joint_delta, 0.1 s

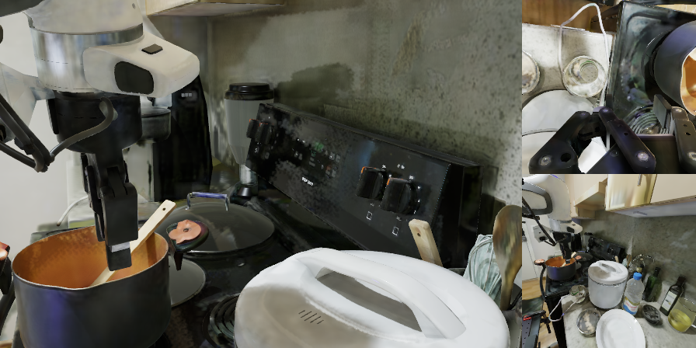R joints 10 -33 -1 -145 11 115 -6, 379 99 296, 3 20 -98, -15 97 19, 50. Camera 369 -399 494, 31 92 -25, 95 -32 0

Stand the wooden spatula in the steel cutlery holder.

R524557520546518504509499
